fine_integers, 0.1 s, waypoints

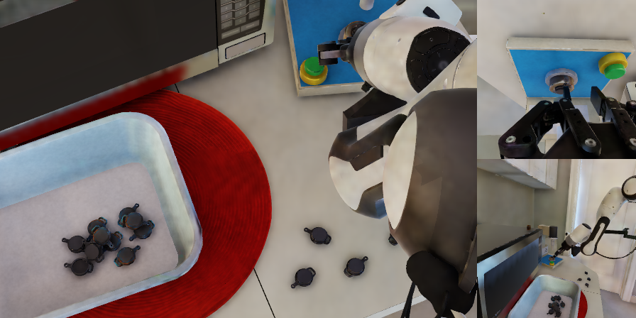R 722 -260 83, 63 -11 -77, 18 98 1, 33. Camera 162 90 954, 45 -14 -88, -31 -95 0
72217,-26028,8254,2205,24435,-687,3341

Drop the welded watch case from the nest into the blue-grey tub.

70967,-27414,9063,1671,23892,-645,3339
